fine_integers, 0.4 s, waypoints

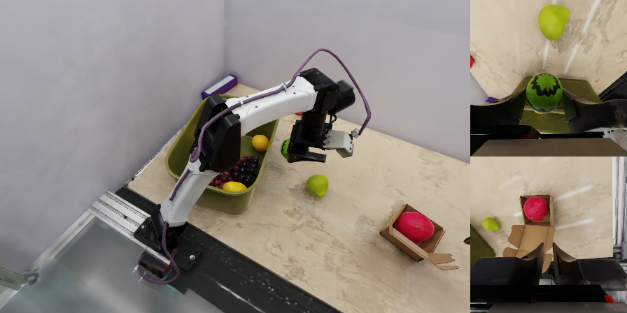R 304 -349 193, 46 8 -88, -31 -92 -24, 21. L 382 98 164, 14 -8 -99, -97 -19 -13, 69. Camera -133 13 741, 55 31 -78, 50 -87 1
30447,-34880,19285,-28465,5375,-6760,2124,38171,9756,16363,-23909,19742,-2505,6886

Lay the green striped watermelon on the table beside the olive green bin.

30448,-34880,19288,-28460,5375,-6777,2108,39006,10777,9701,-24437,19871,-856,5864
